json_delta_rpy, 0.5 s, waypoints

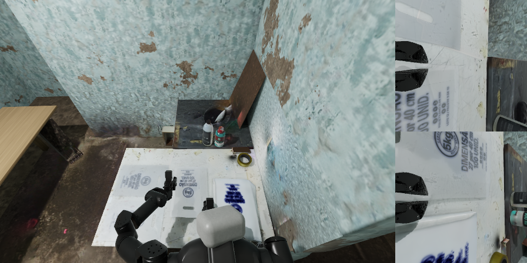R 422 -16 44, 76 -4 -64, -6 -100 0, 9. L 617 245 53, 77 -5 -64, -7 -100 0, 9. Camera -59 78 1353, 67 -3 -75, -5 -100 0

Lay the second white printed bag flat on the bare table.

{"right": {"position": {"x": 3.6, "y": 4.3, "z": -9.2}, "rotation": {"roll": -0.2, "pitch": -0.3, "yaw": 0.2}, "grip": 0.00}, "left": {"position": {"x": -0.1, "y": 6.0, "z": -12.8}, "rotation": {"roll": 0.3, "pitch": 0.2, "yaw": 0.2}, "grip": 0.00}}
